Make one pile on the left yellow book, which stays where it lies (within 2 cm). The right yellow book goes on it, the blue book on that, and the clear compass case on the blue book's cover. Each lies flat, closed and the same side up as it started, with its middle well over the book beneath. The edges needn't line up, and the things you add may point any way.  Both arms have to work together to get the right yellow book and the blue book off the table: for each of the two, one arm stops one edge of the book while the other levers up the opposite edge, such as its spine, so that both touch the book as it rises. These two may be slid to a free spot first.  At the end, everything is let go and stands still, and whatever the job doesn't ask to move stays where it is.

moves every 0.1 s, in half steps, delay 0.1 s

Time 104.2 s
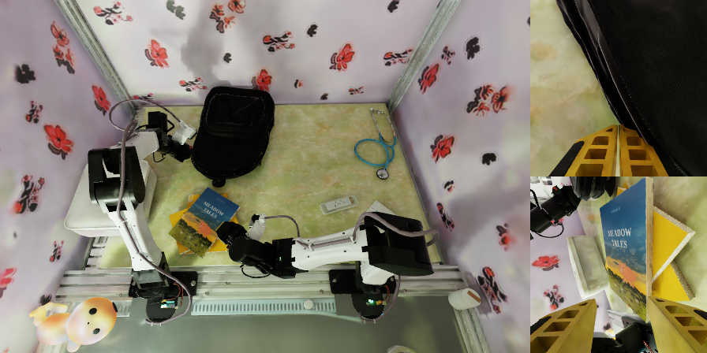C560 R468688310433550555541586471045 L426708398530585543583499445000

R530502511497508490500 L482490498
R558506523496516481500 L464476498
R569504527495518479500 L457470498
R583490537495524479500 L454444498
R592488543495528479500 L457420501
R589492540495528479500 L467414502503506498500
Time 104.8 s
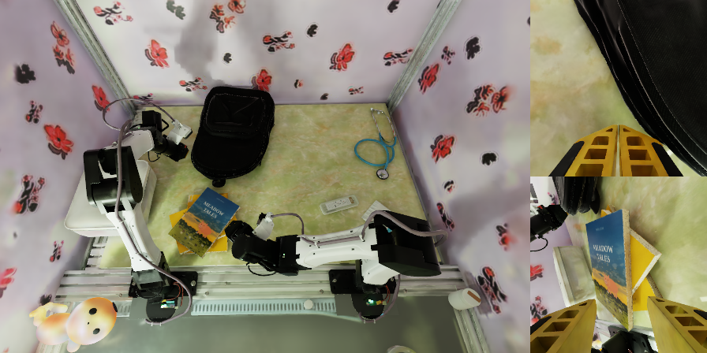C560 R477691312443560556551579466045 L421706398528586543585499447000

R594494539493528476506 L477414482502506496500
R599496540490530475506 L484424460498506497500
R591490538492528479500 L488436452495506496500
R588488533491528480500 L492448437495506496500
R586490532489526481500 L495460420493506497500
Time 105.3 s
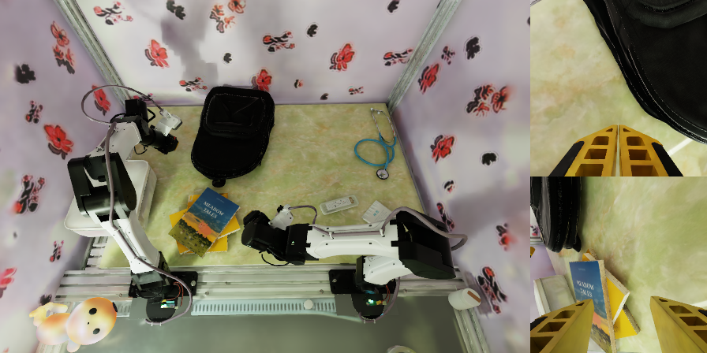C560 R493693319463571560558568455051 L417691395527585546585502447000

R588490531488526479500 L497472406492506496500
R590492530484526482505 L499482398489506495500
R588492523483524483505 L500486400489504495500
R588494521483524483500 L501488398490504497500
R563492509486516488500 L502494427492506496500
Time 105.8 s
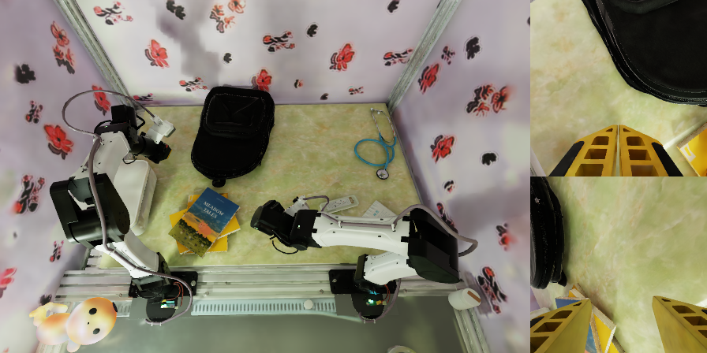C560 R508694327483579558559556442055 L416683379527585546584502447000

R563492509485516489500 L501492426492506496500
R567492511482518488500 L500494421491506494500
R580492519481522487500 L503492400489504495500
R559490510486516490500 L503492424491504494500
R561492506485512489505 L506492425491506494500
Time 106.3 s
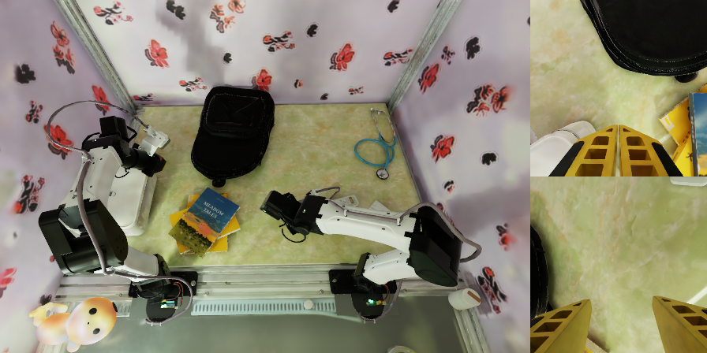C560 R520695332497586552555544429055 L415679365526585545585503447000

R565492508482512488505 L505496418490506493500
R580492516478516486500 L507496399488506494500
R559492507484510487500 L509494423490506493500
R564496504479510488500 L511500453490506493500
R573500507475514486500 L509512474489506491500
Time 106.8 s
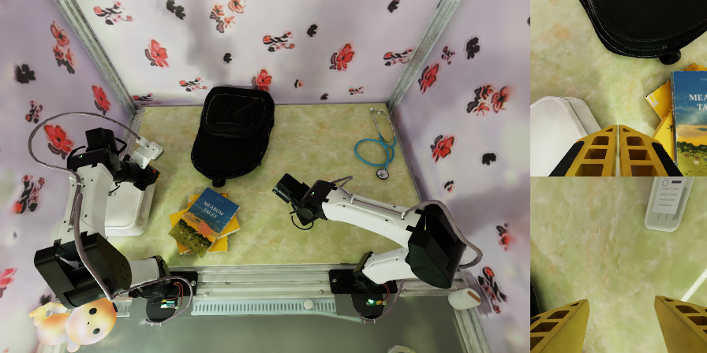C560 R530695336507590543550535420059 L415675353525585546584504447000

R579502510474516484500 L508516480489506491500
R583504510471516484505 L507516483490504493500
R578508503467514484505 L507514485490504493500
R577506502468514486500 L506514488491504494500
R553504492475508489500 L504512492494502495500
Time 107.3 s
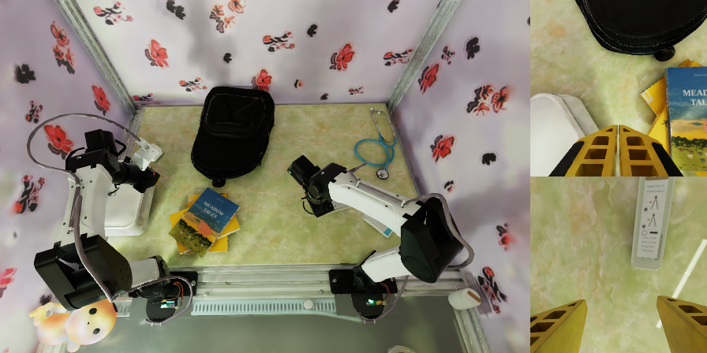C560 R544695342518594530540521411063 L416675350527586544584502445000

R544502486477504492500 L502508496
R540500487478504493500
R543500492478508493500
R537500491481506494500
R532500487483504493500
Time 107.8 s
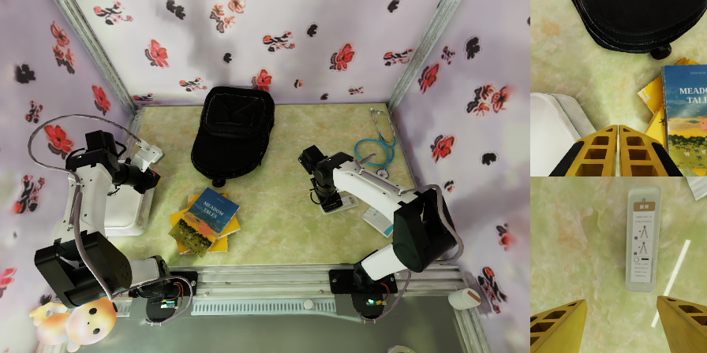C560 R552696345523595520535511407063 L416676350529586542583499444000

R528500485484504494500
R528500485484504494500
R527498486484506494500
R527498486484506494500
R523498484485504496500
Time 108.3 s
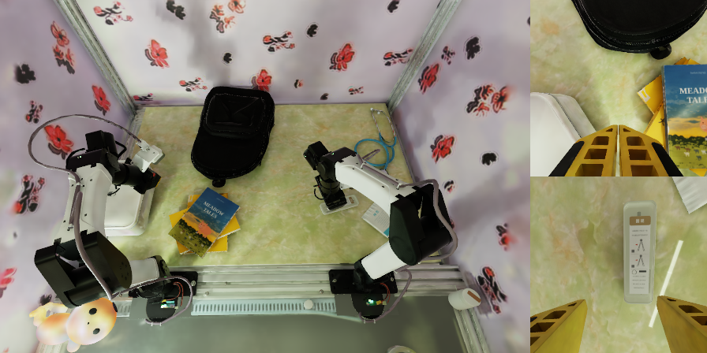C560 R556697346525596515532506406063 L416676350529586542583499444000

R518498480488502496500
R514498478488502496500
R512496479490500497500
R512496479490502497500
R511496480490502497500
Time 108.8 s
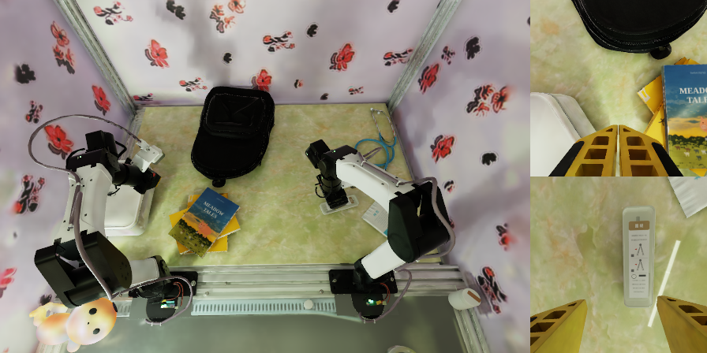C560 R557697346525596513532504405063 L416676350529586542583499444000

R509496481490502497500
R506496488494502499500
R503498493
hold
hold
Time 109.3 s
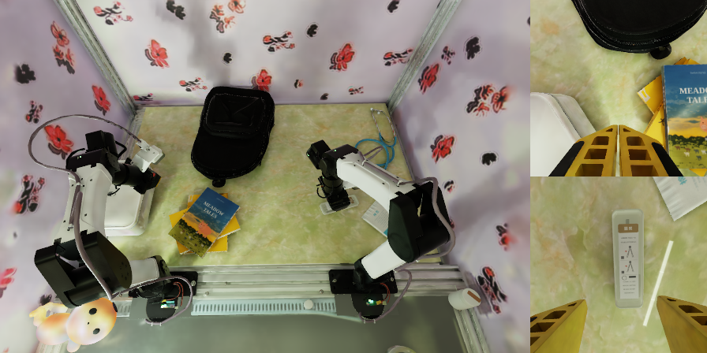C560 R558697344526596509531500405063 L416676350529586542583499444000

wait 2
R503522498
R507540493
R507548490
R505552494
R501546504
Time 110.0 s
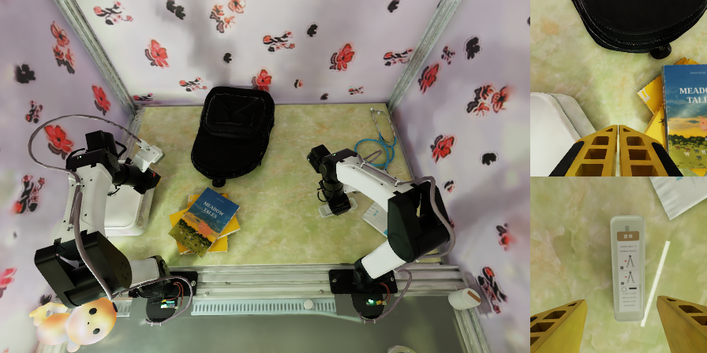C560 R559701342527596506531498405063 L416676350529586542583499444000

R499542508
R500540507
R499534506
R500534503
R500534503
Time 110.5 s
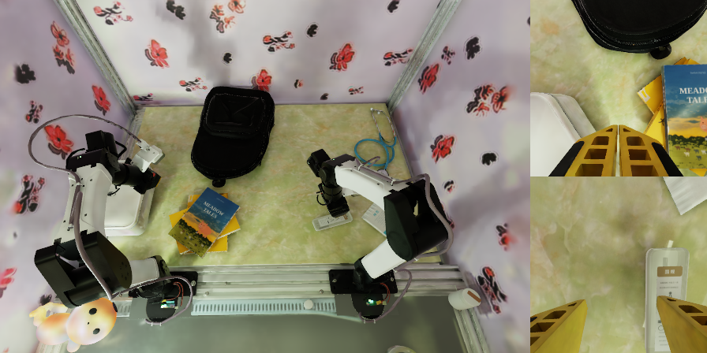C560 R559705342526596508530500405063 L416676350529586542583499444000

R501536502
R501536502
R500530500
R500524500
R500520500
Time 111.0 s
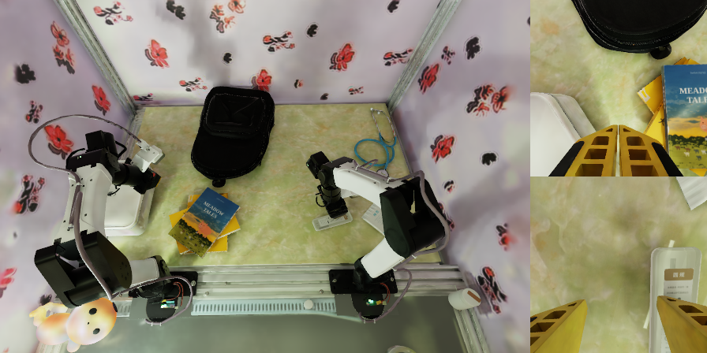C560 R559708342526596508530500405063 L416676350529586542583499444000

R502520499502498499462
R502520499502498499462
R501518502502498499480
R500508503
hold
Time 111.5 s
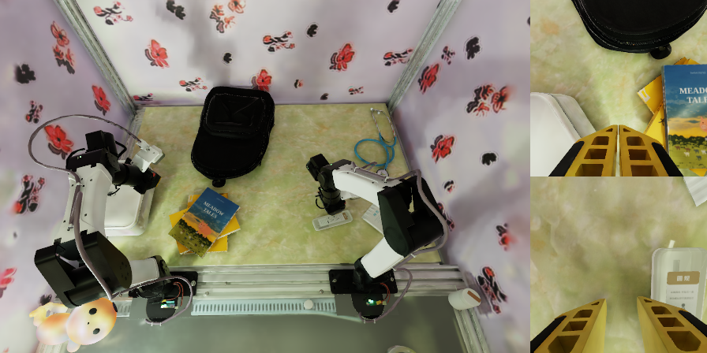C560 R559711342526596508530500405026 L416676350529586542583499444000

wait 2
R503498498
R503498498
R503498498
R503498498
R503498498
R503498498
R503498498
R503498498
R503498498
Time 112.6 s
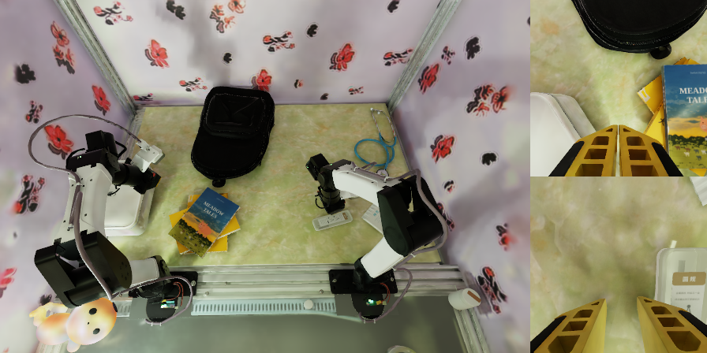C560 R559711343526596509531501405026 L416676350529586542583499444000

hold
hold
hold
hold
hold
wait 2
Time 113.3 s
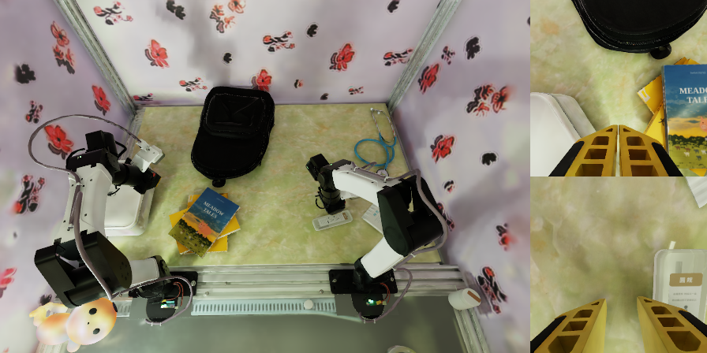C560 R560711342527596509531500405026 L416676350529586542583499444000

hold
R499476498501500502505
R498452494501500502505
R496442471501500502521
R492438454505500504518
R490454438505500504525
R495478430501504502516
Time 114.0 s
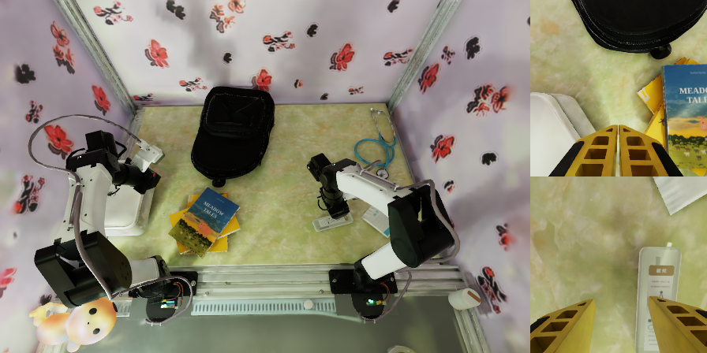C560 R559704338527596510534500406052 L416676350529586542583499444000

R502496440497508500508
R501512463498510501500
R499522481501510502500
R497528490502508503500
R493526500506508505500
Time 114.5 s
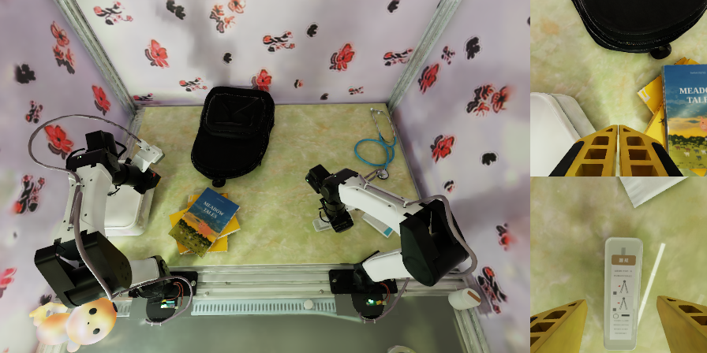C560 R560704328529596507534496406063 L416676350529586542583499444000

R488524511507508507500
R486524515509506509500
R486520515507506507500
R488522511506506505500
R488522511506506505500
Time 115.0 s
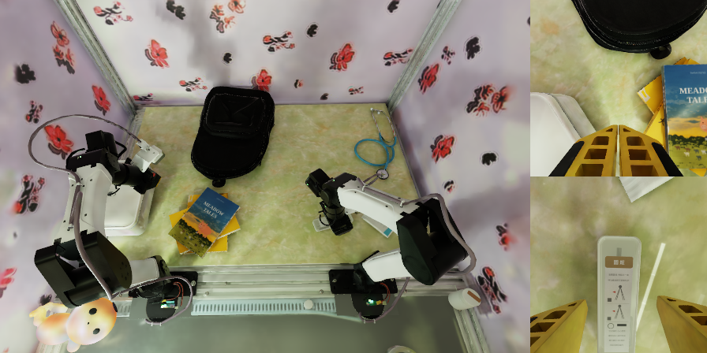C560 R560707328529596507534497406063 L416676350529586542583499444000

R490526510506506505500
R490520510506506505500
R488514511506506505500
R488510511506506505500
R490508510506506505463
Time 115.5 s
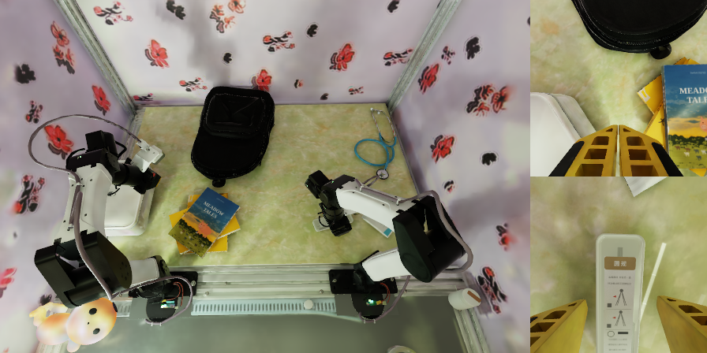C560 R560710328528596507534497406063 L416676350529586542583499444000

R489508508506506505463
R490508507503506505481
R490508507503506505485
R490506507503506505485
R490506507503506505485
R490506507503506505490
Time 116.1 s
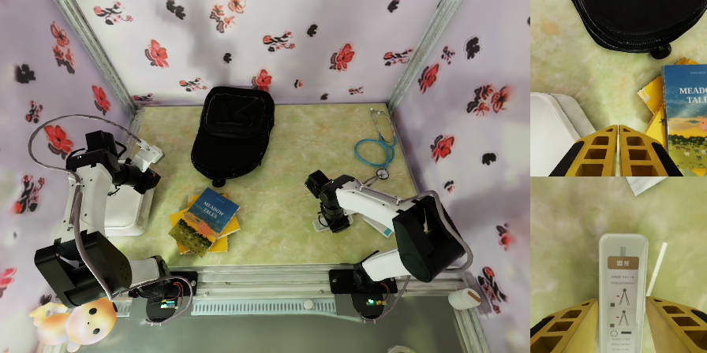C560 R560710328528596508533498406042 L416676350529586542583499444000

R490506507503504505490
R490506507503504505490
R492506506503504505490
R491506504503504505490
R491506504
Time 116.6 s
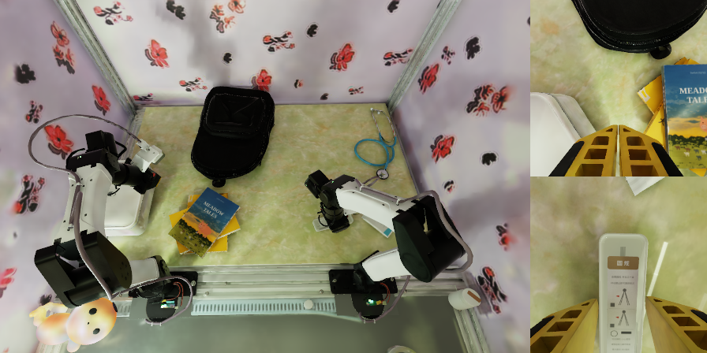C560 R560710328528596508532499405042 L416676350529586542583499444000

R491506504
R491506504
R488476504502500503490
R486444505
R471430504501488504490
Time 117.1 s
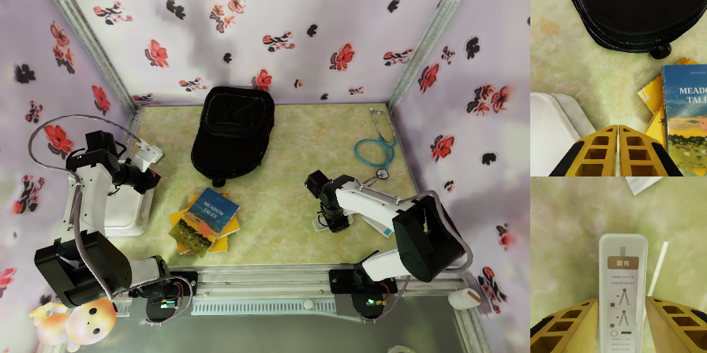C560 R560709328528596508532499405042 L416676350529586542583499444000

R458422500499480506490
R441440490496466505490
R430456484492458503490
R421466482490452503490
R417474487490448503490
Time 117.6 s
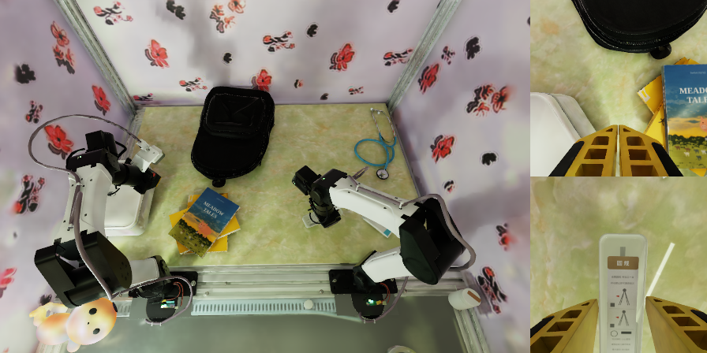C560 R548701330523596515547503412042 L416676350529586542583499444000

R417478490490446500490
R417478490490444500490
R414476493493444500490
R414476493493444500490
R414476493493442500490
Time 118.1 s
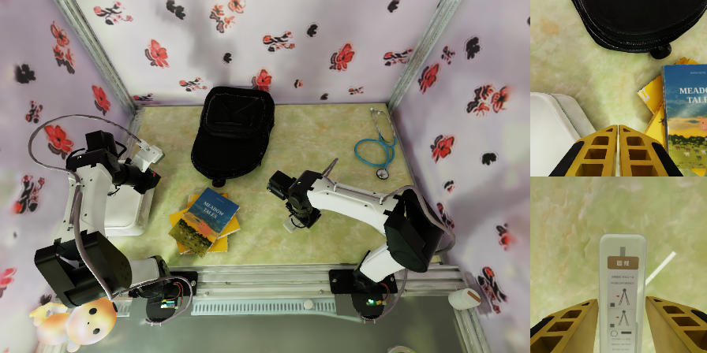C560 R530699329517597519573501431042 L416676350529586542583499444000

R412476494493442500490
R414478493493442500490
R412478494496442501490
R412478494496440501490
R411476495496440501490
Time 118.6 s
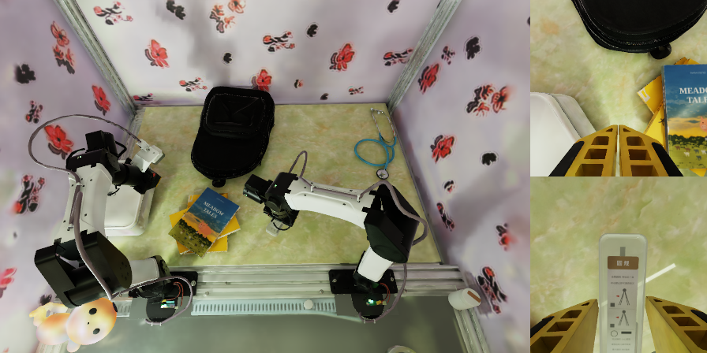C560 R512698328510597522591500458042 L416676350529586542583499444000

R409476496496440501490
R409476496497438500490
R412478494497438500490
R412478494499438498490
R414478493499438498490
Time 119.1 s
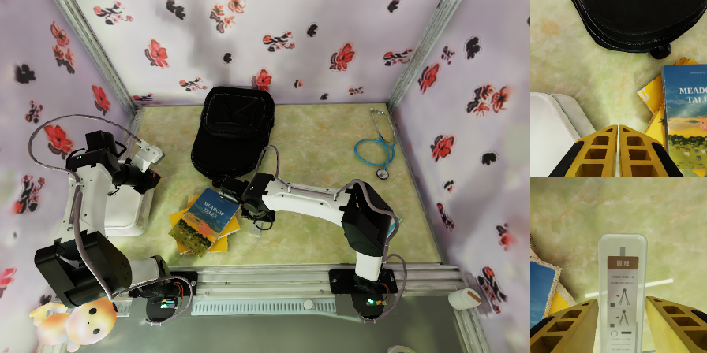C560 R494696328501597524600501491042 L416676350529586542583499444000

R411476492499438498490
R413476491499438498490
R413478491499438498490
R414478490500436497490
R414480490500436497490
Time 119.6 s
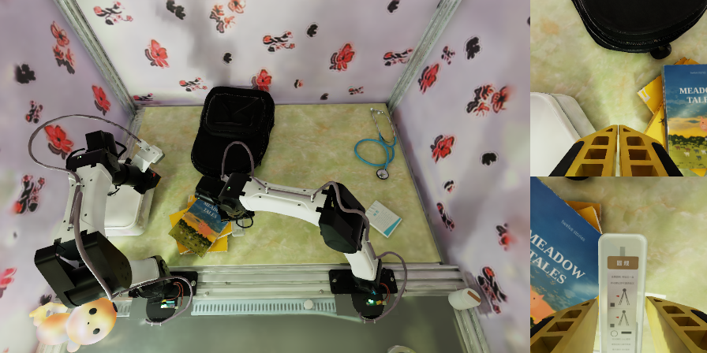C560 R475695328492597525597501524042 L416676350529586542583499444000

R414480490500436497490
R414480490500436497490
R419480489502438496490
R429482487502442496490
R451486486500452497490
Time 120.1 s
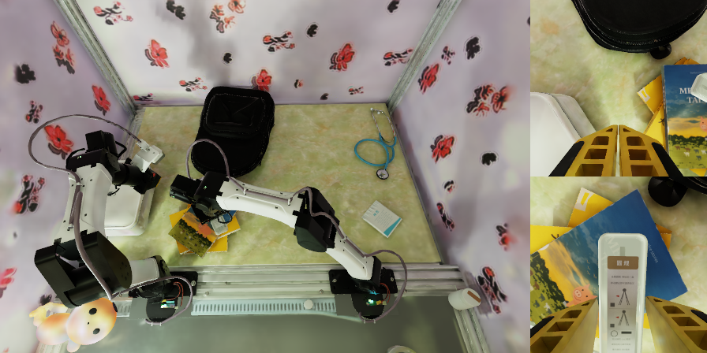C560 R457693328484596524584500555042 L416676350529586542583499444000

R466496487499460496490
R473502490499466496490
R473502492499472498490
R480506489498478501490
R487506489498482501490
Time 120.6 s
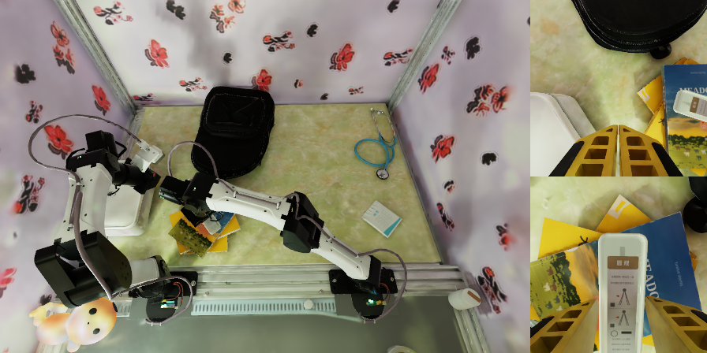C560 R450695328482596522572498569042 L416676350529586542583499444000

R490506490498486501490
R490508493498488504490
R488510494498488504490
R485510493499490506490
R482498496499490508490
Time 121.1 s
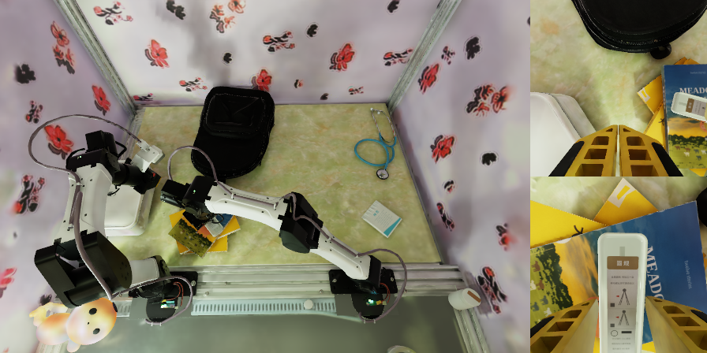C560 R451699327485597521570496571042 L416676350529586542583499444000

R485496496499490508490
R487494495499490508490
R485494493497490507490
R487494495499490506490
R487494495499490506490
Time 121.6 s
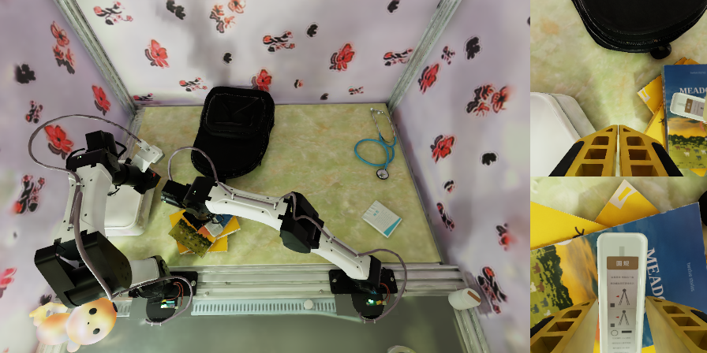C560 R451699327484596521570496571042 L416676350529586542583499444000

R487494495499492506490
R489494495499496506490
R492494496
R493494497
R493494497500498503521
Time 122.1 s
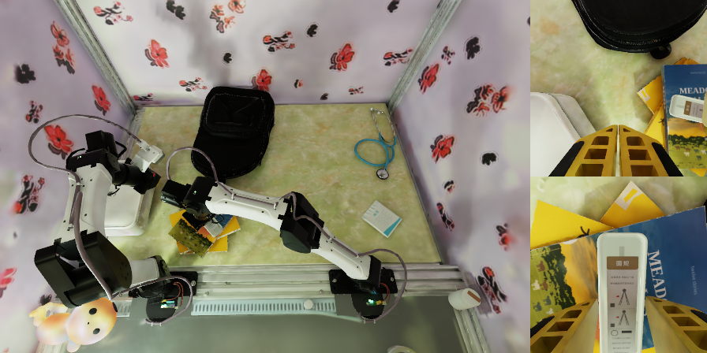C560 R450699327483596520568497573042 L416676350529586542583499444000

R493494497500498503521
R494494499500500503515
R498494501
R501496502
R501496502
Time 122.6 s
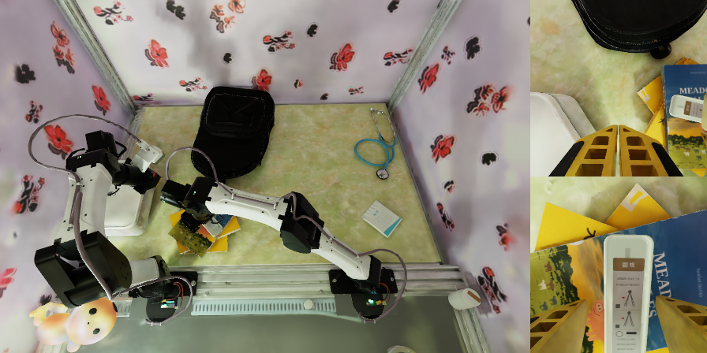C560 R449699326481596519567499574061 L416676350529586542583499444000

R501478502
R501462502
R507444500500500500505
R517446496499500496505
R538452488497500490505
R547444484496500488500
